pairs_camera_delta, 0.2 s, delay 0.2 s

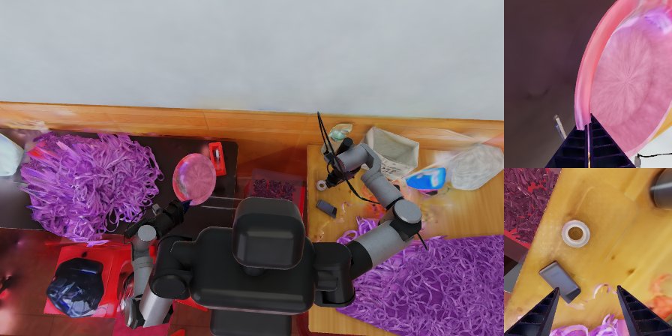R 375 69 1280, -1 33 94, 88 -45 16, 65. L -280 151 1297, 44 -45 78, 3 -86 -52, 4. Camera 1333, 1 -32 -95

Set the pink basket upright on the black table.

R: position x=+0 y=+0 z=+0 rotation rx=+0.1 ry=+0.0 rz=+0.1 grip=+1 | L: position x=-48 y=-3 z=-9 rotation rx=-4.4 ry=-11.5 rz=+8.1 grip=-4
